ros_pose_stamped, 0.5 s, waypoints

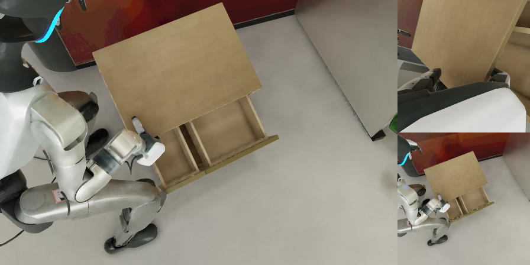R 203 -88 386, 57 76 -32, 17 -49 -85, 89, tips -14 85 182, -10 187 174, -18 119 111, -38 113 100, -60 114 95. L 312 286 542, -14 -22 -97, 97 17 -18, 98, tips -3 71 183, -7 187 180, 3 113 110, 24 115 104, 44 119 101. Camera -76 -529 1346, 34 28 -90, 61 -79 -1
right_pose: {position: {x: 0.2029, y: -0.0877, z: 0.3858}, orientation: {x: -0.809, y: 0.079, z: -0.301, w: 0.499}}
right_gripper: {position: 0.0891}
right_thumb: {thumb_x: -0.0139, thumb_y: 0.0849, thumb_z: 0.1815}
right_index: {index_x: -0.0103, index_y: 0.1868, index_z: 0.1737}
right_middle: {middle_x: -0.0179, middle_y: 0.1187, middle_z: 0.1108}
right_ring: {ring_x: -0.0375, ring_y: 0.1125, ring_z: 0.0998}
right_little: {little_x: -0.0597, little_y: 0.1136, little_z: 0.0948}
left_pose: {position: {x: 0.3120, y: 0.2863, z: 0.5424}, orientation: {x: 0.632, y: 0.764, z: -0.129, w: 0.015}}
left_gripper: {position: 0.0984}
left_thumb: {thumb_x: -0.0031, thumb_y: 0.0709, thumb_z: 0.1825}
left_index: {index_x: -0.0072, index_y: 0.1869, index_z: 0.1799}
left_middle: {middle_x: 0.0034, middle_y: 0.1130, middle_z: 0.1102}
left_ring: {ring_x: 0.0239, ring_y: 0.1154, ring_z: 0.1040}
left_little: {little_x: 0.0442, little_y: 0.1195, little_z: 0.1011}

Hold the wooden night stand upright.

right_pose: {position: {x: 0.2265, y: -0.0537, z: 0.4285}, orientation: {x: -0.779, y: 0.027, z: -0.347, w: 0.521}}
right_gripper: {position: 0.0882}
right_thumb: {thumb_x: -0.0139, thumb_y: 0.0854, thumb_z: 0.1815}
right_index: {index_x: -0.0104, index_y: 0.1862, index_z: 0.1738}
left_pose: {position: {x: 0.3120, y: 0.2863, z: 0.5425}, orientation: {x: 0.632, y: 0.764, z: -0.129, w: 0.014}}
left_gripper: {position: 0.0990}
left_index: {index_x: -0.0072, index_y: 0.1875, index_z: 0.1798}
